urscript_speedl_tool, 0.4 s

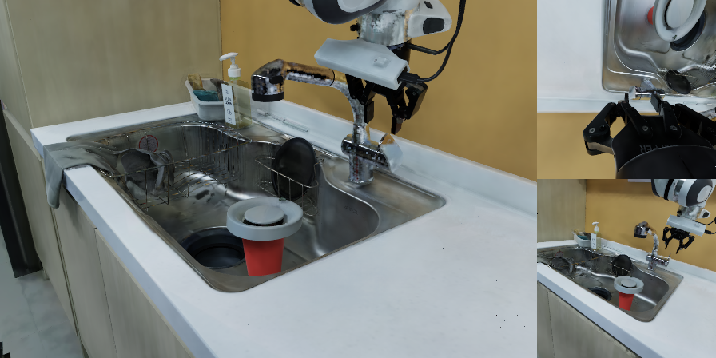R 197 232 785, 13 93 35, -72 -15 67, 52. Camera 663, 0 40 92, 100 0 0

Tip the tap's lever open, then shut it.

speedl(in_tool([0.000, -0.008, 0.041, 0.00, 0.00, 0.00]), a=5)
rq_move(102)
